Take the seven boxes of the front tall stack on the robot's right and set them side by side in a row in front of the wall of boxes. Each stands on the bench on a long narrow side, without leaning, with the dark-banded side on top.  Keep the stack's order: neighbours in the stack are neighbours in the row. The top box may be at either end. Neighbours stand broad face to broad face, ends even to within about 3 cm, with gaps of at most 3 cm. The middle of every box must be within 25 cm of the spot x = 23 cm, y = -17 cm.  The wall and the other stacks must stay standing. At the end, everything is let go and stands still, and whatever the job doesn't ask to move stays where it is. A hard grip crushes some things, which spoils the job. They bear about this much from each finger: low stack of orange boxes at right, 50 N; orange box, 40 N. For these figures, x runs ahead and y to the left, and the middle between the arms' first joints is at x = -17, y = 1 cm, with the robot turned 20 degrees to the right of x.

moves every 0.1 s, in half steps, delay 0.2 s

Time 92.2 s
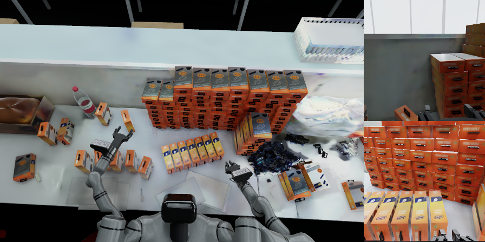C560 R569799350477553582596500527015e609728240 L420766389527526593596500472066e424757268

hold
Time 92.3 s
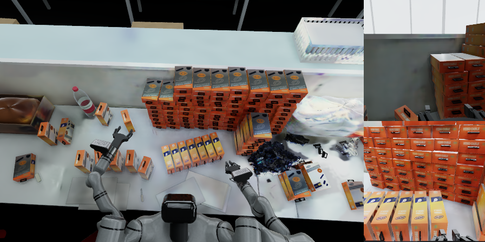C560 R569799350477553582596500527015e609728240 L420766389527526593596500472066e424757268

done
